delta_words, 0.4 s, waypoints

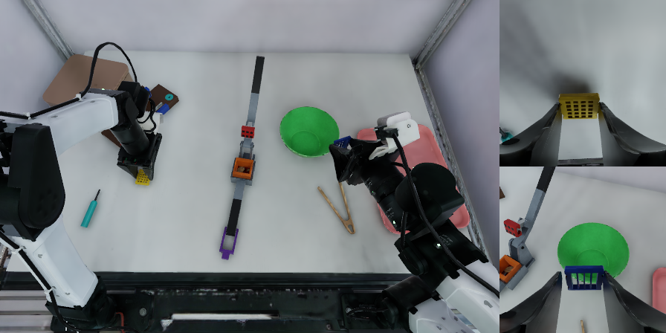R 196 492 296, -34 11 93, 94 -1 35, 35. L -265 692 324, 0 100 2, 99 0 -13, 35. Camera 715, 1 90 44, 100 -2 0

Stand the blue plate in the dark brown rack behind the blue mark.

R right 0 tipaway 0 close 14 L left 1 down 9 near 5 tipnear 1 close 14
